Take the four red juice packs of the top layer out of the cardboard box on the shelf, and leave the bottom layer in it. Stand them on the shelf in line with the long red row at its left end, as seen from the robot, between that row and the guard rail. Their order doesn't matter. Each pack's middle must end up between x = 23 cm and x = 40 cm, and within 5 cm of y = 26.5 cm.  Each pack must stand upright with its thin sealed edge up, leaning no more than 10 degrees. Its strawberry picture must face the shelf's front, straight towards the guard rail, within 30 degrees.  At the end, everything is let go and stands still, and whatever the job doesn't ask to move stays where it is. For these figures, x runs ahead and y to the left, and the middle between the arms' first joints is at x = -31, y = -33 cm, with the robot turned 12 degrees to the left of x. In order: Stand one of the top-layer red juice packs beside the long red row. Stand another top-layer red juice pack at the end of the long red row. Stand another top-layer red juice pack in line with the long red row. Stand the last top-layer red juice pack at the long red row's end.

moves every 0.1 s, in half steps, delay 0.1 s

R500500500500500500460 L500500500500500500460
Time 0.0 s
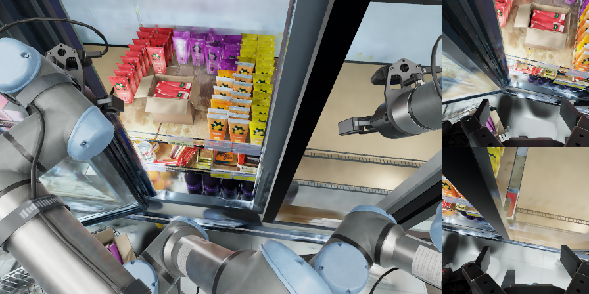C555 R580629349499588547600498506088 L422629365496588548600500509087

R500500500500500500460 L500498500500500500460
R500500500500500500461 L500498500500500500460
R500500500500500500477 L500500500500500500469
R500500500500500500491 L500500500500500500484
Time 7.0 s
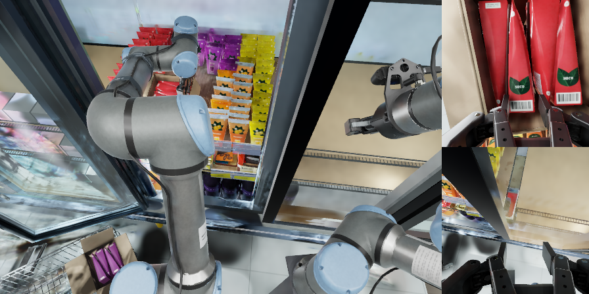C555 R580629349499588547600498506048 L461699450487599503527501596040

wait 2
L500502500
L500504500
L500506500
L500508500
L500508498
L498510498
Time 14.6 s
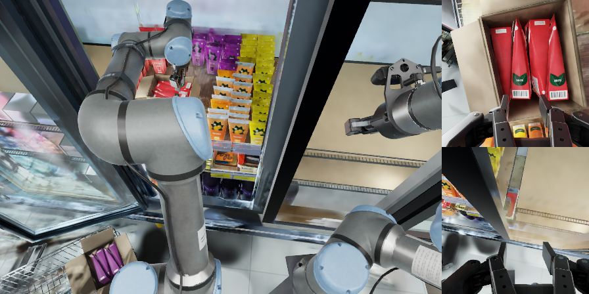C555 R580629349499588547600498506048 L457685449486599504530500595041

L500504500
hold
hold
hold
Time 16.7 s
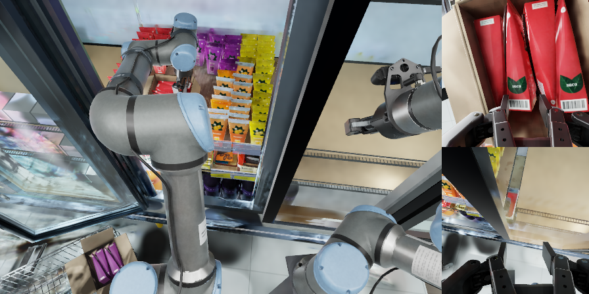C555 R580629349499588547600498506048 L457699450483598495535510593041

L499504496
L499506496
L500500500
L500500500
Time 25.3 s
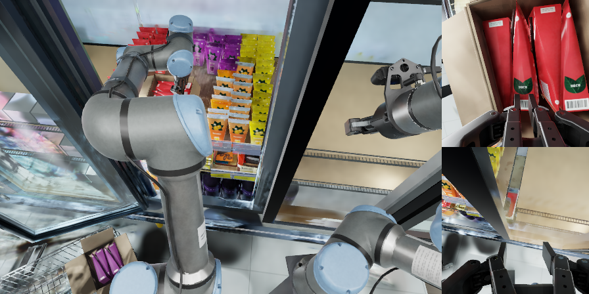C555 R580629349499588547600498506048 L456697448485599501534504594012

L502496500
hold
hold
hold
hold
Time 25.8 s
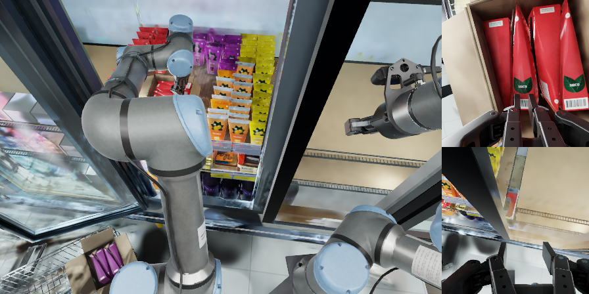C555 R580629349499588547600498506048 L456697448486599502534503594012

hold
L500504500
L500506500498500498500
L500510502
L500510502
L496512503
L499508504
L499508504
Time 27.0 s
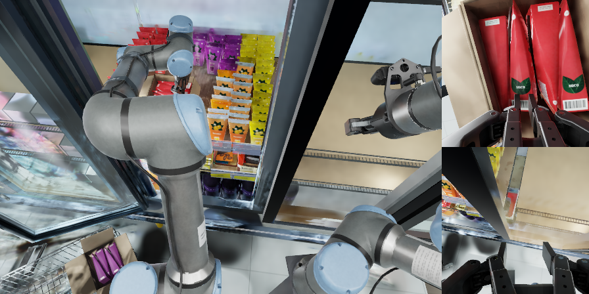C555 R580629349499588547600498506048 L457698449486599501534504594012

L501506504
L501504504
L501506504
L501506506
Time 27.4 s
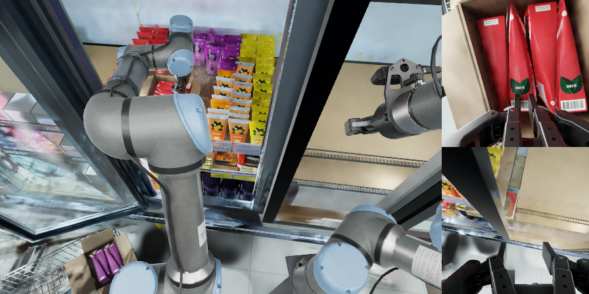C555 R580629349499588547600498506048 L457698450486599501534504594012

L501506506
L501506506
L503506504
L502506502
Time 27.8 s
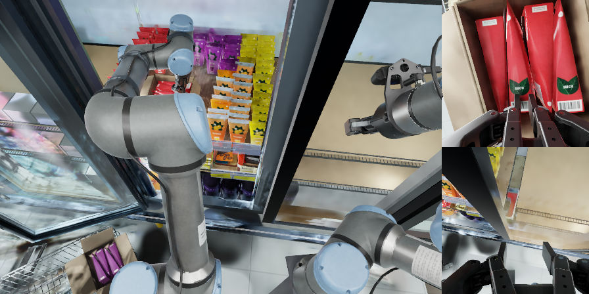C555 R580629349499588547600498506048 L457698450486599501534504594012

L500506502
L500506500
L500506500
L500500500
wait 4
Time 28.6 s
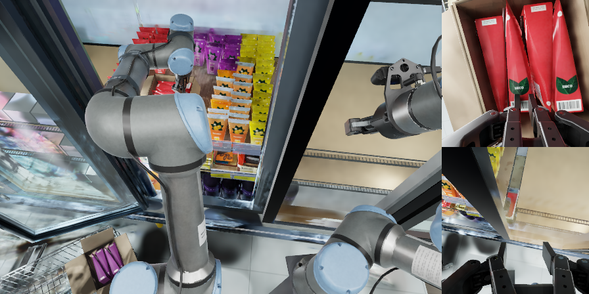C555 R580629349499588547600498506048 L457699451486599501534504594012

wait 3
L500502498
L497502496502500502500
L497502494504500501509
L497500492504500499509
L497498494502500500508
L499498494504500497500
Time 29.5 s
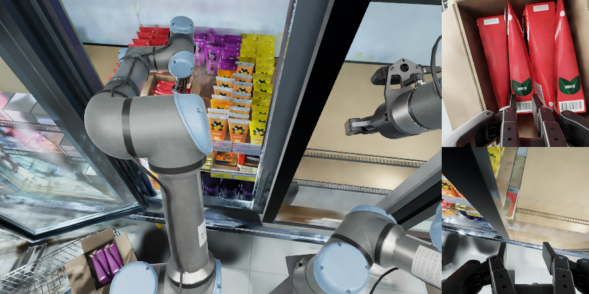C555 R580629349499588547600498506048 L457699450486599503534502594021

L497498494
L497498494
L497498496504500497508
L497498496508500497508
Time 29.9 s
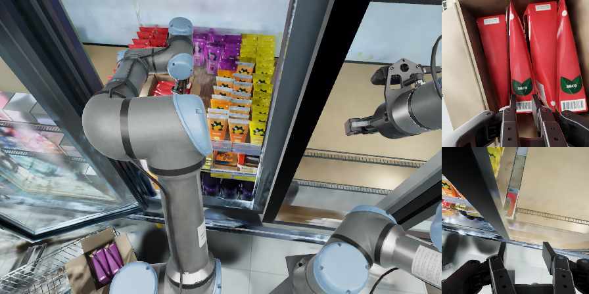C555 R580629349499588547600498506048 L457699449487599505534500594021

L497498494508500497508
L497500496512500496500
L498500498515500494500
L498502498521500493500
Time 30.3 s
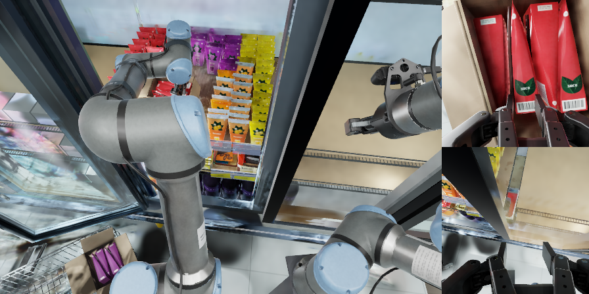C555 R580629349499588547600498506048 L457699449489599512534492594029

L500502498521500493500
L499502496514500496500
L499500496
hold
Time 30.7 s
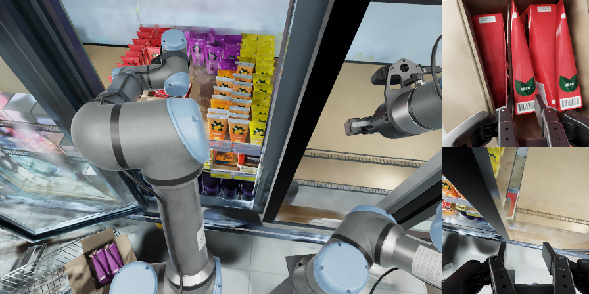C555 R580629349499588547600498506048 L457699449492597521534482592029

hold
L500500500
hold
L500498500
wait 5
L500500502500500500505
L503500504500500500505
L503502504500500498505
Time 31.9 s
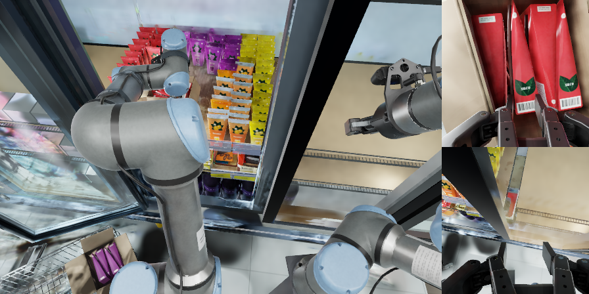C555 R580629349499588547600498506048 L457699450492597521534483592034

L502502502
L502502502498500500500
L501502504
L501502504496500503500
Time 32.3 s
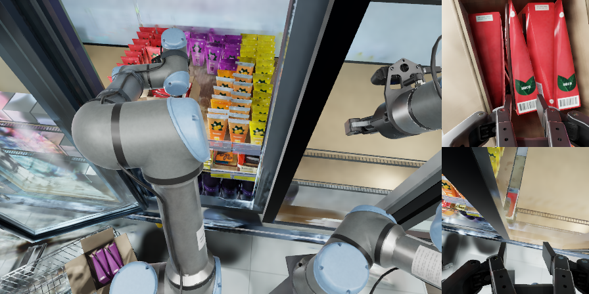C555 R580629349499588547600498506048 L457699450493598521534483593034

L500504502494498501500
L500506500490498503500
L500506500490498503500
L500508500490500503500
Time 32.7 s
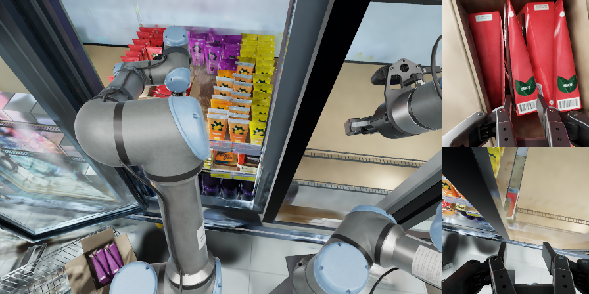C555 R580629349499588547600498506048 L457700451491598516533488594034

L500506498492500503500
L500508498492500503500
L500500500500500500500
L500500500500500500500
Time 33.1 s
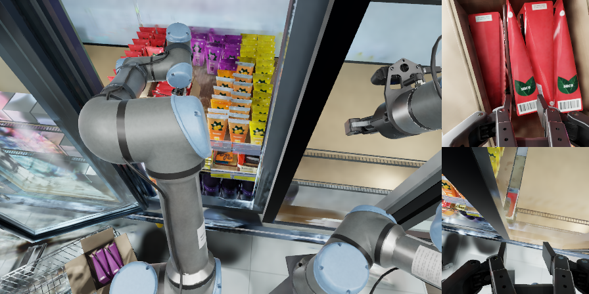C555 R580629349499588547600498506048 L457700451489599513533491594034

L500498498
hold
hold
hold
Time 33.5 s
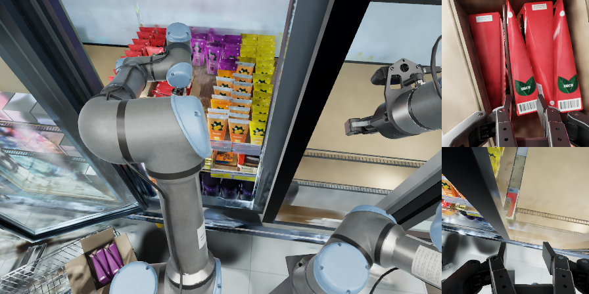C555 R580629349499588547600498506048 L457700451489599513533491594034

L500500498502500498500
L499498496506498497500
L499498494507498495500
L499496494506498497500
L499496494
L497496494502500500500
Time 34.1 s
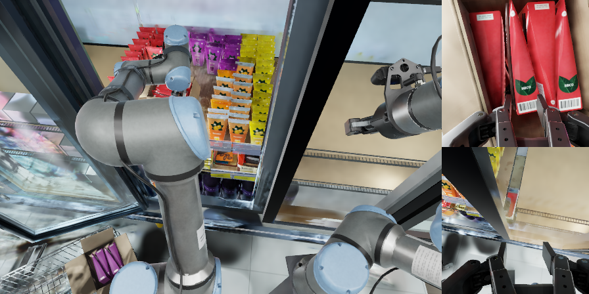C555 R580629349499588547600498506048 L457700450491598517532487594034

L497496494504500499500
L497498494
L497498494502500500494
L497498494500500500495
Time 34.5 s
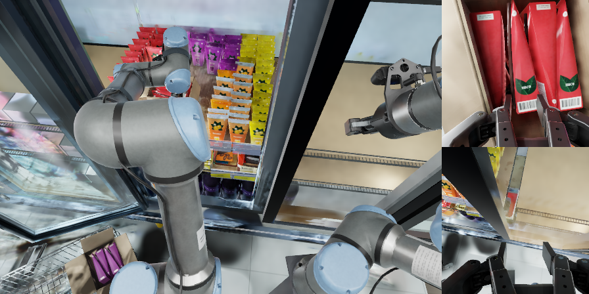C555 R580629349499588547600498506048 L457700450491598518532485594034

L497498494500500500495
L497498496
L498496498
L498496498
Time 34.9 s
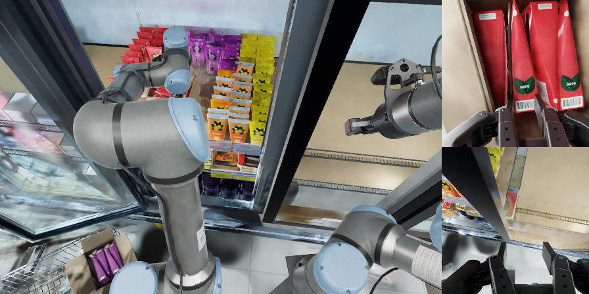C555 R580629349499588547600498506048 L457700449491598519532485593029

L500500500
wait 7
L498498498510500497500
L496496499521498493500
L497494496519498493500
L498496498510498497500
L498498500498500500505
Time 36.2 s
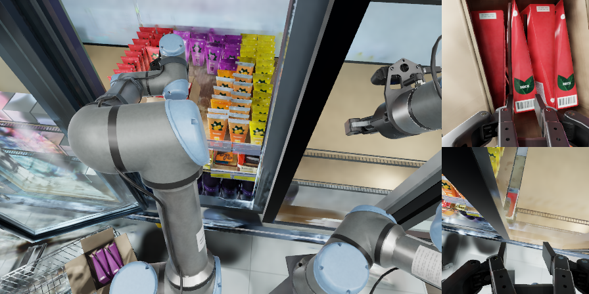C555 R580629349499588547600498506048 L457699449494596528531475592029

L498500502498500500505
hold
L498500502498500500505
L501500504496500501505
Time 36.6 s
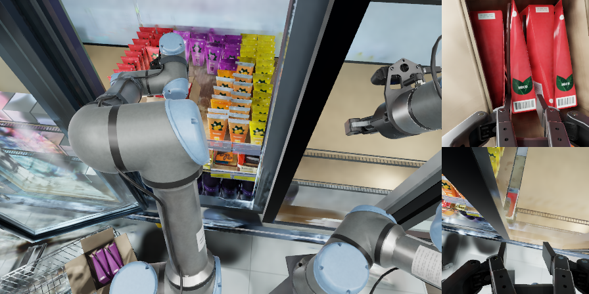C555 R580629349499588547600498506048 L457699450494596527531476592034

L501500504
hold
hold
hold
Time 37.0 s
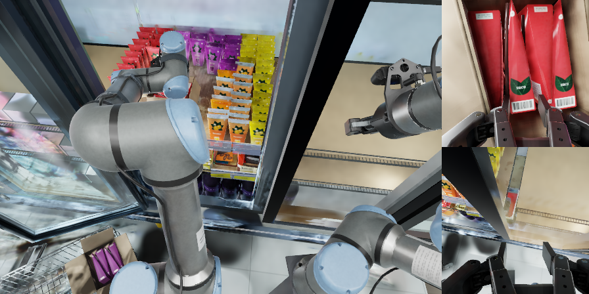C555 R580629349499588547600498506048 L457699450494597525531477592038

hold
L498502500496500503500
L498504500492500503500
L500506500489500506500
L500506500488500504500
L500506500488500504500
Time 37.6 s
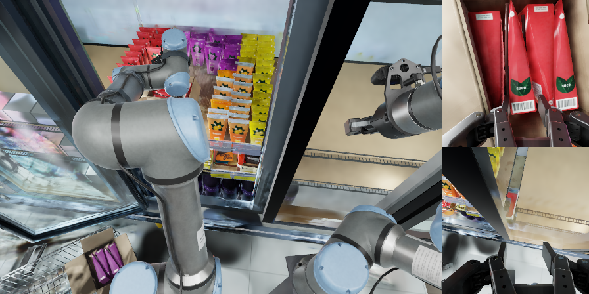C555 R580629349499588547600498506048 L457700450492598520532484593038

L500506500492500503500
L500506500494498503500
L500506500494498503500
L500506500490498501500
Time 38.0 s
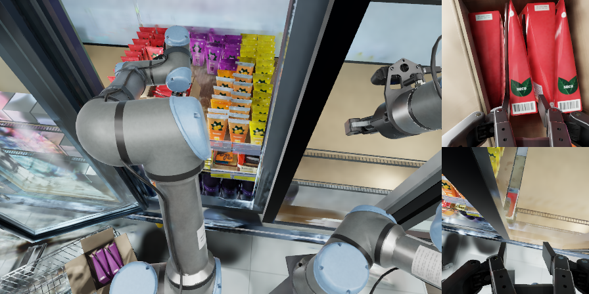C555 R580629349499588547600498506048 L457700450490598516531488594038

L500508500490500503500
L500508500490500503500
L500508498490500503500
L502506498492500501500
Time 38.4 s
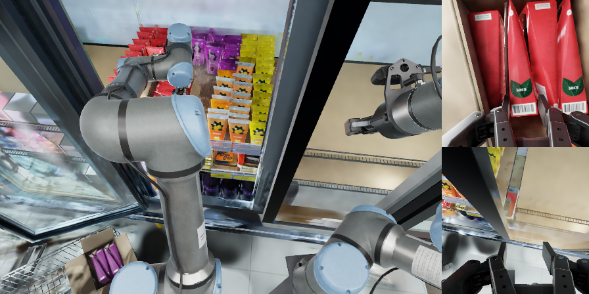C555 R580629349499588547600498506048 L457701450488599510531494595038

L502506498492500501500
L502508500494498501500
L500508500492498503500
L500508498492498503500
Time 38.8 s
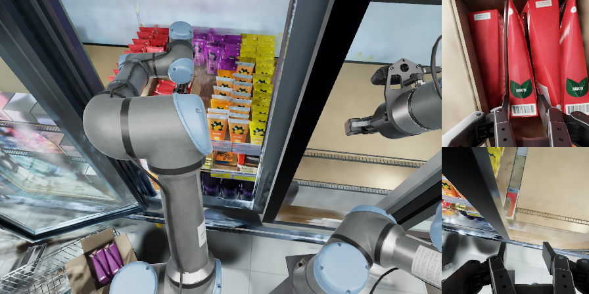C555 R580629349499588547600498506048 L457702450487599506530498595038

L500508498490500503500
L500508498492500501500
L502508500492500501500
L500508498494500501500
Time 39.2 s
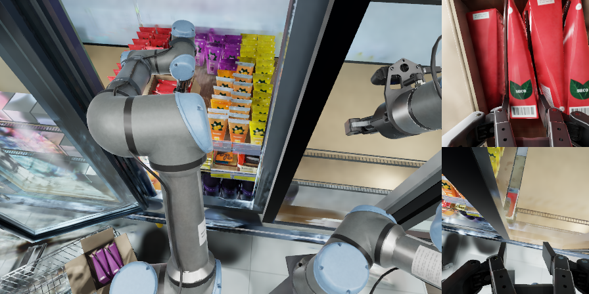C555 R580629349499588547600498506048 L457703450485599501530504595038

L500506500
L500504498
L500500500
hold
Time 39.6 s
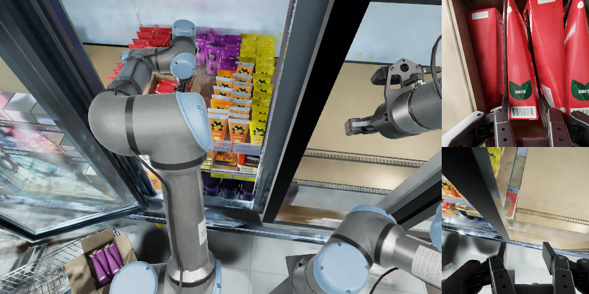C555 R580629349499588547600498506048 L457704450485599499530505595038

hold
hold
hold
L500500500500496500461
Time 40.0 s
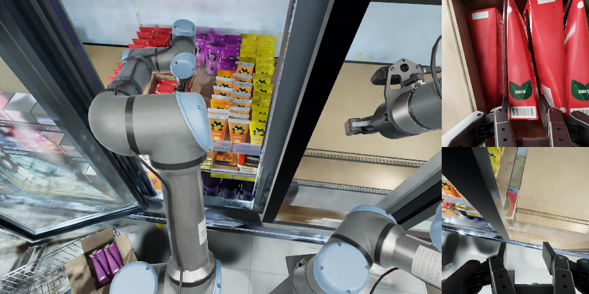C555 R580629349499588547600498506048 L457704450485599499530506595038

L500500500500492500461
L500500500500492500462
L500500500500496500467
L500500500500500500468
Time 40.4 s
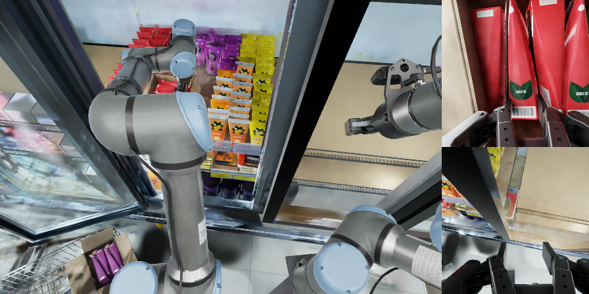C555 R580629349499588547600498506048 L457703450485599498527506596032

L500500500500500500468
L506486499
L510470499
L512432498503500506490
L508400501505500509490
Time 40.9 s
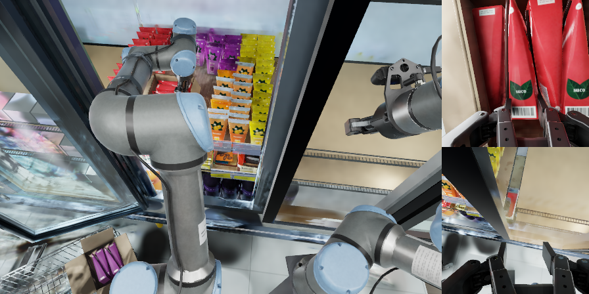C555 R580629349499588547600498506048 L458701450485599498527506596032

L504382501506500513490
L504382501504500514490
L504382501504500516490
L506382501504500516490
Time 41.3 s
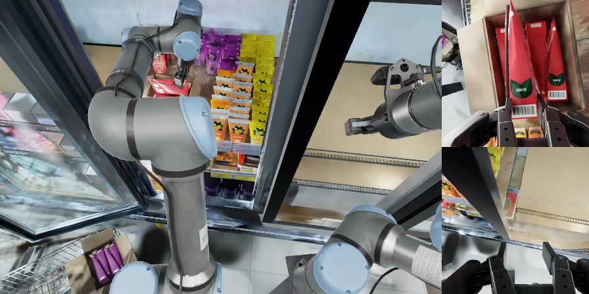C555 R580629349499588547600498506048 L459682450477597500526507596031

L504422501505500509490
L502462500
L500494500
L500494500
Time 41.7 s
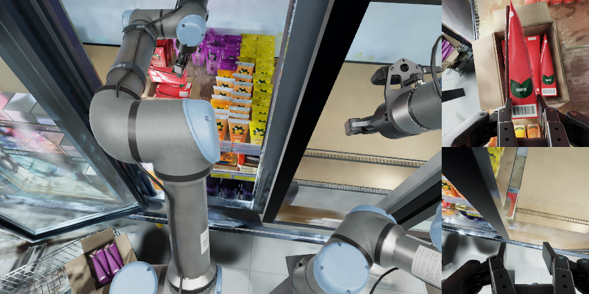C555 R580629349499588547600498506048 L460671450472596501526506596031

L500494500
L500494500
L500494500
hold
hold
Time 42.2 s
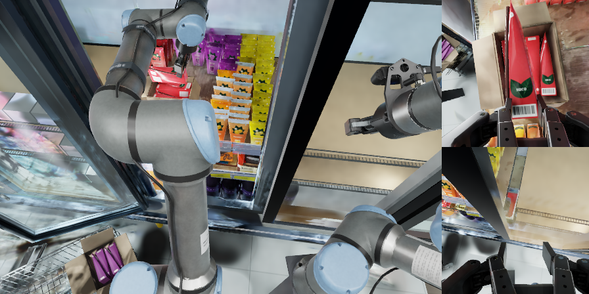C555 R580629349499588547600498506048 L460670450472596502526506596031

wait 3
L508500481496498501490
L527496430490494503490
L551492356483488506490
L567488289477484511490
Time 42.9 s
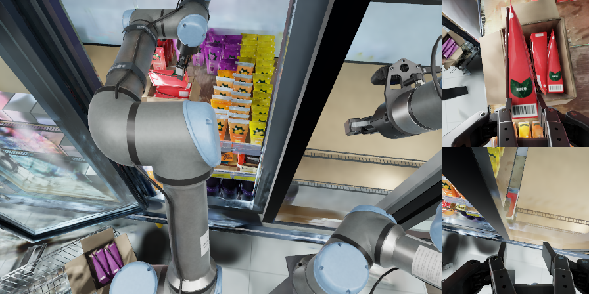C555 R580629349499588547600498506048 L463670439470595496523511597031

L563488247476482515490
L551492233474482520490
L533496245479486521490
L518500290483488520490
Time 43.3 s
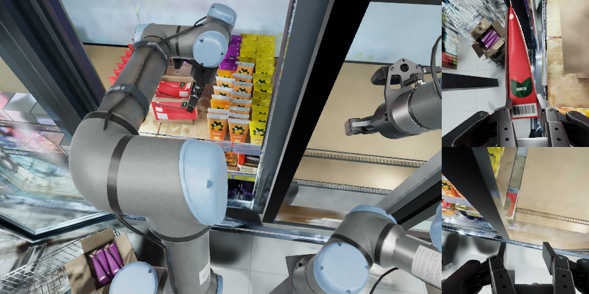C555 R580629349499588547600498506048 L473668393462590478510528596031

L508500360490494513490
L502500437495496507490
L500500484
hold
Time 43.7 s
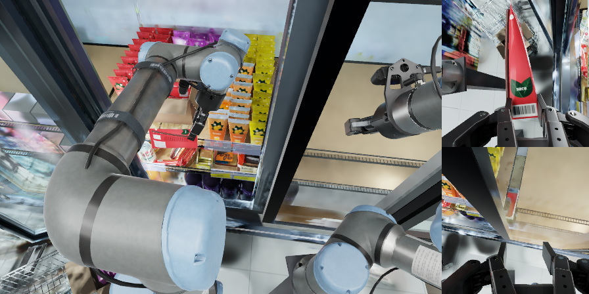C555 R580629349499588547600498506048 L474668375458586473505532594031

hold
hold
L496512497496496501490
L485538480488482498490
L470576456475458495490
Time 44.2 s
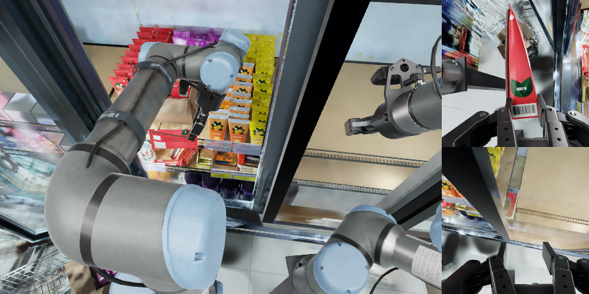C555 R580629349499588547600498506048 L473670375458586469502535594031

L458608427460434491490
L457624401448414491490
L466622381438398492490
L485606373427382496490
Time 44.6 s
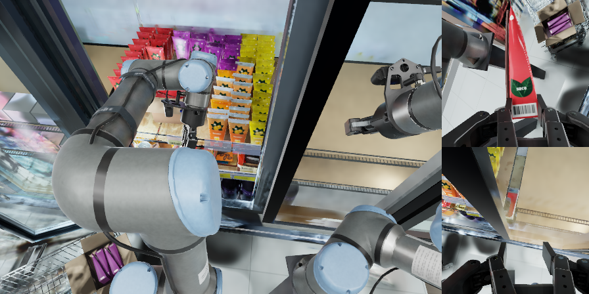C555 R580629349499588547600498506048 L466690359488573432463560571031

L506578380415372497490
L527546402405368497490
L540516436395370498490
L542494478388376495490
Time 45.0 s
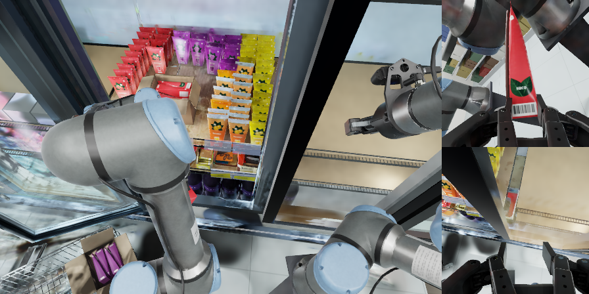C555 R580629349499588547600498506048 L468700341545533417438578498031

L530478516384384491490
L512472547385396485490
L493472566390410478490
L476478574404426472490
